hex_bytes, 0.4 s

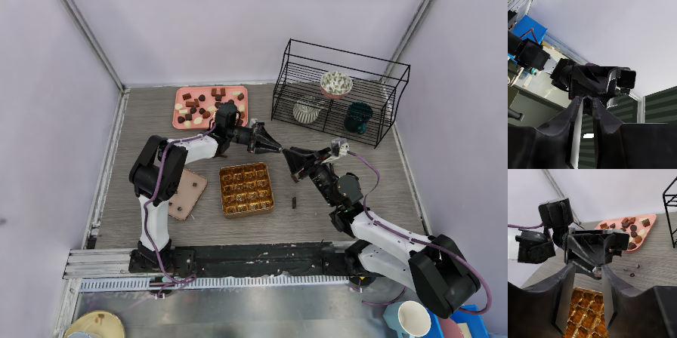R 102 698 413, -53 -19 83, 68 49 55, 30. L 64 741 452, 98 11 -19, 20 -79 58, 12. Camera 939, -1 89 45, 100 1 0

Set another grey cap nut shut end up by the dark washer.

800800800800800800A787FE7F97FA7F780B7FEFFF
